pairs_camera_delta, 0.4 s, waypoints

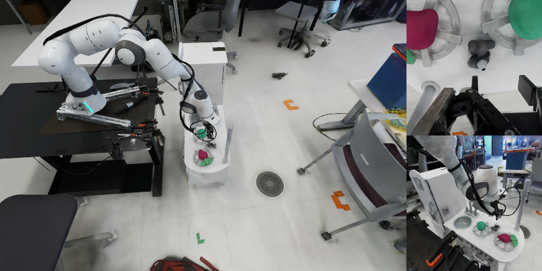R 57 -6 1289, 20 59 78, 7 -81 59, 56. Camera 1137, -1 -60 -80

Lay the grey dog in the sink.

position x=+1 y=+19 z=-8 rotation rx=-0.7 ry=-0.6 rz=-0.8 grip=+9
